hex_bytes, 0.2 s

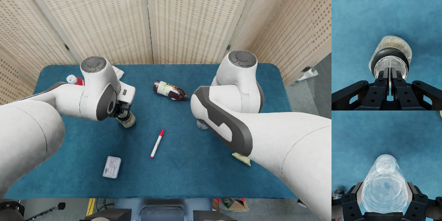R 191 690 297, 0 100 0, -2 0 -100, 58. L -200 732 313, -1 100 1, -20 1 -98, 3. Camera 870, 0 92 39, 100 0 0

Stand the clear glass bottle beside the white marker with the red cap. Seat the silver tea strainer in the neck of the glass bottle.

7EE8018007E77F0800C9A800800800800800800FFF
